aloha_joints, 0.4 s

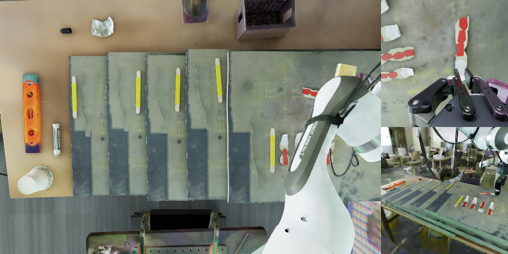R joints -15 48 -26 -71 21 115 60, 634 -405 144, 0 0 -100, 98 -22 0, 16. Camera 614 9 1046, -6 -1 -100, 2 -100 1
[-0.270, 0.830, -0.449, -1.235, 0.360, 2.006, 1.054, 0.19]

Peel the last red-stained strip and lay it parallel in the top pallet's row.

[-0.292, 0.770, -0.456, -1.095, 0.321, 1.808, 1.085, 0.00]
